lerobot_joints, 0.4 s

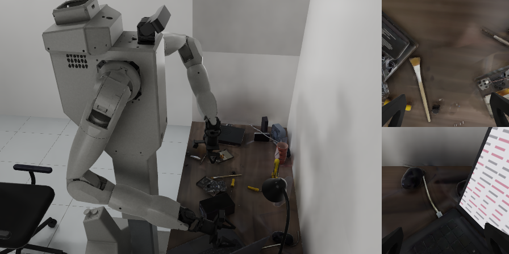R joints 27 -3 -1 97 -4 -1 0, 451 -247 114, 94 -1 -35, -1 -100 0, 89. L joints 57 62 -111 -108 -50 -13 49, 336 275 108, 0 0 -100, -16 99 0, 89. Torso joints -115. Base. Camera 376 -1240 1334, -8 82 -56, 100 10 0
{"right_j1.pos": 26.6, "right_j2.pos": -3.3, "right_j3.pos": -0.8, "right_j4.pos": 96.9, "right_j5.pos": -3.7, "right_j6.pos": -1.1, "right_j7.pos": -0.2, "right_grip.pos": 99, "left_j1.pos": 57.4, "left_j2.pos": 62.5, "left_j3.pos": -111.4, "left_j4.pos": -108.3, "left_j5.pos": -49.7, "left_j6.pos": -13.3, "left_j7.pos": 49.3, "left_grip.pos": 99, "t1.pos": -114.6, "forward.pos": 0.0, "left.pos": 0.0, "turn_left.pos": 0.0}

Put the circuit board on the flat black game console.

{"right_j1.pos": 26.5, "right_j2.pos": -3.3, "right_j3.pos": -0.7, "right_j4.pos": 96.9, "right_j5.pos": -3.7, "right_j6.pos": -0.9, "right_j7.pos": -0.2, "right_grip.pos": 99, "left_j1.pos": 56.4, "left_j2.pos": 60.9, "left_j3.pos": -108.6, "left_j4.pos": -108.8, "left_j5.pos": -48.4, "left_j6.pos": -12.6, "left_j7.pos": 52.4, "left_grip.pos": 99, "t1.pos": -114.5, "forward.pos": -0.1, "left.pos": 0.1, "turn_left.pos": 0.0}
